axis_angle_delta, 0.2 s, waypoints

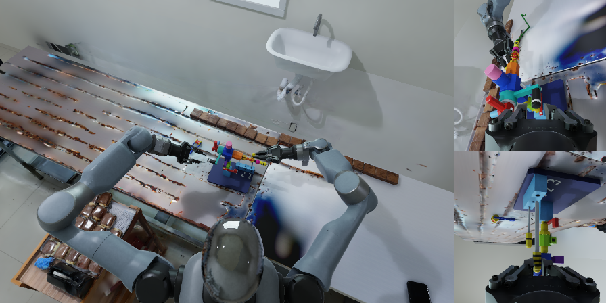R 595 -88 153, 1 97 -26, -100 1 0, 13. L 516 140 222, 18 -77 -62, -82 23 -52, 29. Camera -125 12 1229, 56 2 -83, 7 -100 2

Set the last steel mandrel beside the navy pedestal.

right position: 0.2 0.0 -0.2; rotation: 0.24 0.97 -0.08 0.3; gripper: 0.0
left position: 0.0 0.0 0.0; gripper: 2.9
